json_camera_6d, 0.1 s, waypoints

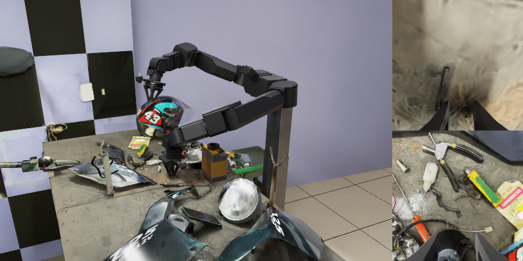R -219 -153 1823, -21 97 16, -66 -26 70, 31. L -112 197 1710, -5 91 41, -82 20 -53, 19. Camera 784, 0 -94 -34
{"right": {"position": [-0.219, -0.153, 1.823], "rotation": [-0.718, -0.037, -0.695, -0.665, -0.257, 0.701], "gripper": 0.031}, "left": {"position": [-0.112, 0.197, 1.710], "rotation": [0.569, 0.364, -0.737, -0.821, 0.202, -0.534], "gripper": 0.019}}

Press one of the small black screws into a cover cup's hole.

{"right": {"position": [-0.218, -0.154, 1.822], "rotation": [-0.720, -0.031, -0.694, -0.666, -0.254, 0.702], "gripper": 0.030}, "left": {"position": [-0.113, 0.198, 1.705], "rotation": [0.570, 0.358, -0.739, -0.820, 0.194, -0.539], "gripper": 0.020}}
